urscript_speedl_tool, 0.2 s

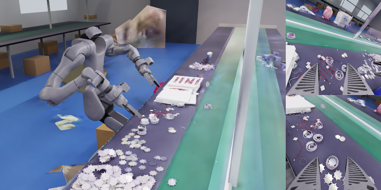R -40 689 1538, 64 74 20, 48 -18 -86, 84. L 88 617 1909, 49 53 -69, -56 -42 -72, 84. Camera 813, 0 34 94, 100 0 0

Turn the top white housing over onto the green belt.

speedl(in_tool([0.002, 0.014, 0.068, 0.71, -0.26, -0.37]), a=5) # right
rq_move(94) # right
speedl(in_tool([0.027, 0.099, 0.066, -0.57, -0.24, -0.58]), a=5) # left
rq_move(88) # left
